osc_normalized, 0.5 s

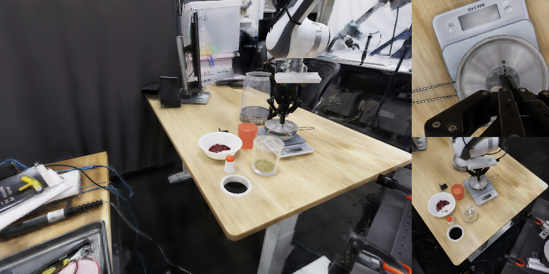R 539 -156 93, -13 13 -98, 73 69 0, 3. Camera 204 528 418, 66 -58 -49, -67 -75 -2

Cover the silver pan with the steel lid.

[0.002, -0.005, -0.069, 0.000, 0.000, 0.000, 1.00]
